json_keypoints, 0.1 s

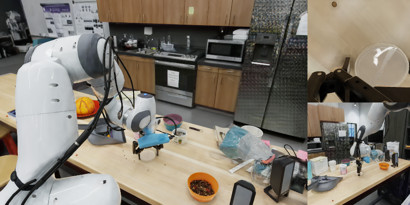R 523 85 0, 1 0 -100, -67 74 0, 89. Camera -152 -312 679, 80 42 -43, 45 -89 -3
{"arm": {"points": [521.6, 84.4, 119.6, 559.2, 44.7, -0.2, 486.1, 125.0, -0.6]}}

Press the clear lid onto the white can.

{"arm": {"points": [524.2, 85.0, 121.8, 561.5, 44.9, 2.0, 487.6, 124.5, 1.6]}}
